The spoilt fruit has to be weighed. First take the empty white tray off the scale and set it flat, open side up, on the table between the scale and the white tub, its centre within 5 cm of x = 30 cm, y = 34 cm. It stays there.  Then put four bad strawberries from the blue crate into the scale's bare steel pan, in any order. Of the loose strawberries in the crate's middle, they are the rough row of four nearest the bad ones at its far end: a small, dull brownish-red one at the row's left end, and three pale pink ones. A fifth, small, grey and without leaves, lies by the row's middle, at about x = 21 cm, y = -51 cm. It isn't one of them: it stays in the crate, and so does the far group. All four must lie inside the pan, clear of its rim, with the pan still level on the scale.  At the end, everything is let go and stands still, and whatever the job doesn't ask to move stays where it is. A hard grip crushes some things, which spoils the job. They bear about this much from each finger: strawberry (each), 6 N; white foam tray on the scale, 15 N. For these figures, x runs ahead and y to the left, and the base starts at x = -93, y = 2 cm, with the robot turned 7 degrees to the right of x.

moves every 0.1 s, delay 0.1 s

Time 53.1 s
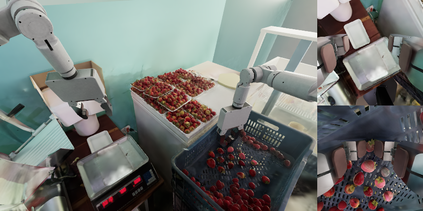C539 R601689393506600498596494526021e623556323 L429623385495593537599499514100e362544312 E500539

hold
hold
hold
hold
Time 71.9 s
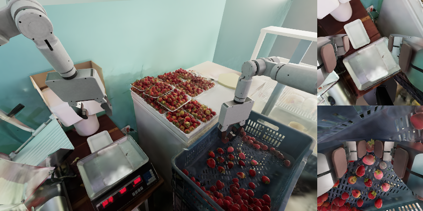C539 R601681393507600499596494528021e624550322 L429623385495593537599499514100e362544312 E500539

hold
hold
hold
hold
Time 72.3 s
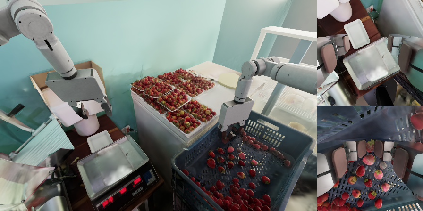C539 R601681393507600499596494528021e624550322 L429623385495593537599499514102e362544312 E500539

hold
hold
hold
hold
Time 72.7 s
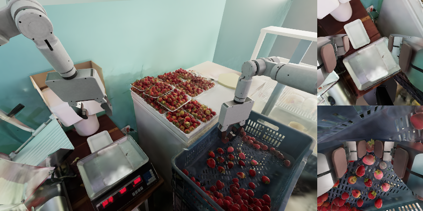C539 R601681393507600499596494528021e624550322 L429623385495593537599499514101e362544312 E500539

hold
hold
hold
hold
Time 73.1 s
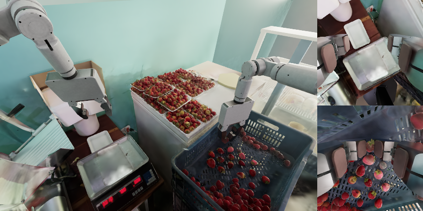C539 R601681393507600499596494528021e624550322 L429623385495593537599499514101e362544312 E500539

hold
hold
hold
hold
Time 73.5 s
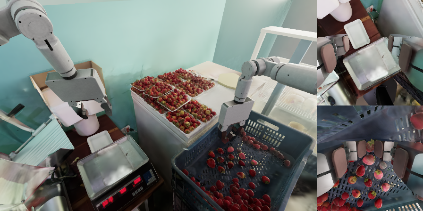C539 R601681393507600499596494528021e624550322 L429623385495593537599499514102e362544312 E500539

hold
hold
hold
hold
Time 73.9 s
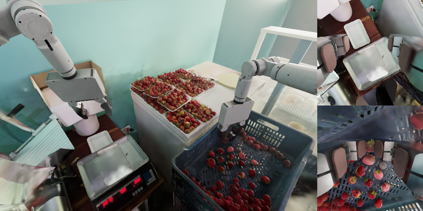C539 R601681393507600499596494528021e624550322 L429623385495593537599499514100e362544312 E500539

hold
hold
hold
hold
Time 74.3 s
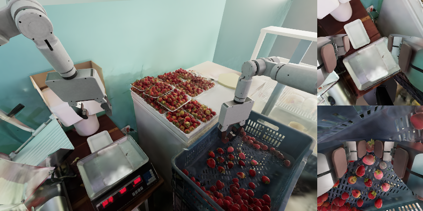C539 R601681393507600499596494528021e624550322 L429623385495593537599499514102e362544312 E500539

hold
hold
hold
hold
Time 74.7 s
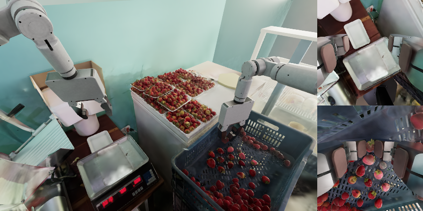C539 R601681393507600499596494528021e624550322 L429623385495593537599499514100e362544312 E500539

hold
hold
hold
hold
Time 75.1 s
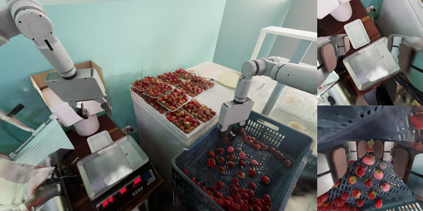C539 R601681393507600499596494528021e624550322 L429623385495593537599499514102e362544313 E500539

hold
hold
hold
hold
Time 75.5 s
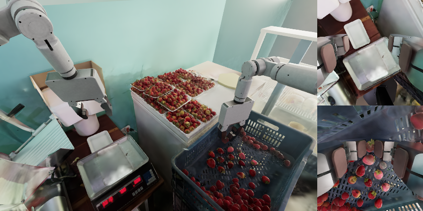C539 R601681393507600499596494528021e624550322 L429623385495593537599499514100e362544313 E500539

hold
hold
hold
hold
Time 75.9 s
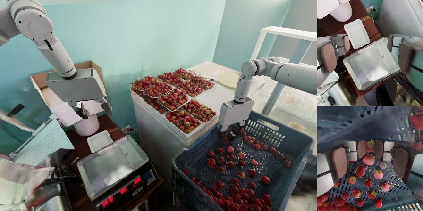C539 R601681393507600499596494528021e624550322 L429623385495593537599499514102e362544313 E500539

hold
hold
hold
hold
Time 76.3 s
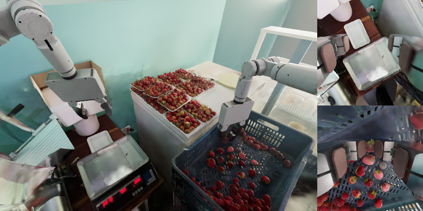C539 R601681393507600499596494528021e624550322 L429623385495593537599499514100e362544313 E500539

hold
hold
hold
hold
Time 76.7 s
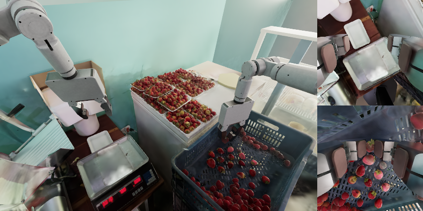C539 R601681393507600499596494528021e624550322 L429623385495593537599499514102e362544313 E500539

hold
hold
hold
hold
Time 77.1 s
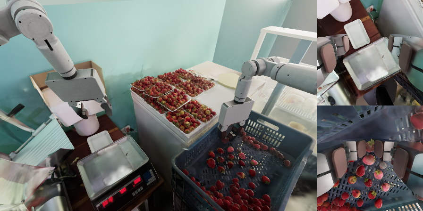C539 R601681393507600499596494528021e624550322 L429623385495593537599499514101e362544313 E500539

hold
hold
hold
hold
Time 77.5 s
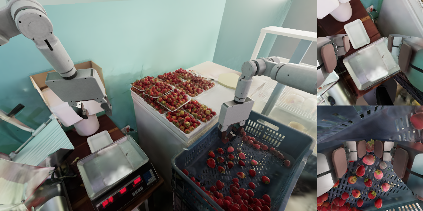C539 R601681393507600499596494528021e624550322 L429623385495593537599499514101e362544312 E500539

hold
hold
hold
hold
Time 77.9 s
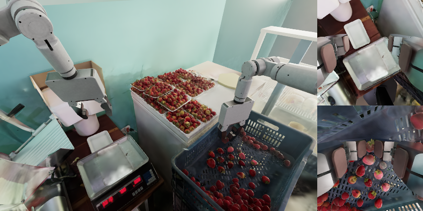C539 R601681393507600499596494528021e624550322 L429623385495593537599499514102e362544313 E500539

hold
hold
hold
hold
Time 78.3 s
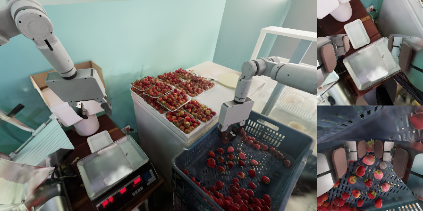C539 R601681393507600499596494528021e624550322 L429623385495593537599499514100e362544313 E500539

hold
hold
hold
hold
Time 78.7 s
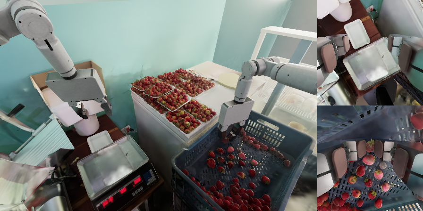C539 R601681393507600499596494528021e624550322 L429623385495593537599499514102e362544313 E500539

hold
hold
hold
hold
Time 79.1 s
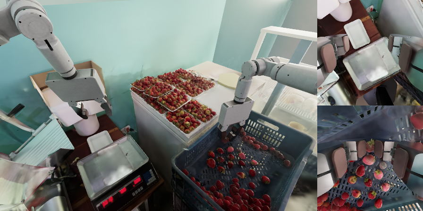C539 R601681393507600499596494528021e624550322 L429623385495593537599499514100e362544313 E500539

hold
hold
hold
hold
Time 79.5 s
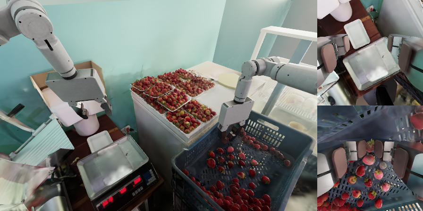C539 R601681393507600499596494528021e624550322 L429623385495593537599499514102e362544313 E500539

hold
hold
hold
hold
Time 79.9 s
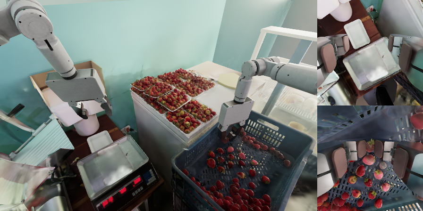C539 R601681393507600499596494528021e624550322 L429623385495593537599499514100e362544313 E500539

hold
hold
hold
hold
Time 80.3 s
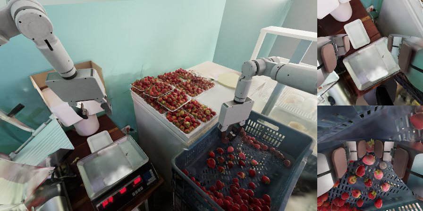C539 R601681393507600499596494528021e624550322 L429623385495593537599499514102e362544313 E500539

hold
hold
hold
hold
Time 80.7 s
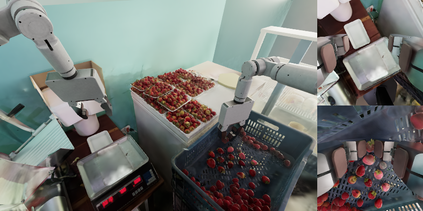C539 R601681393507600499596494528021e624550322 L429623385495593537599499514101e362544313 E500539

hold
hold
hold
hold
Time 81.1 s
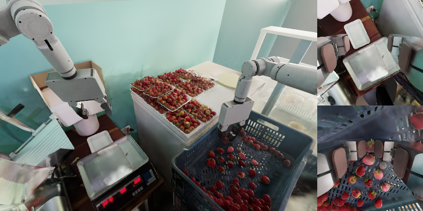C539 R601681393507600499596494528021e624550322 L429623385495593537599499514102e362544313 E500539

hold
hold
hold
hold
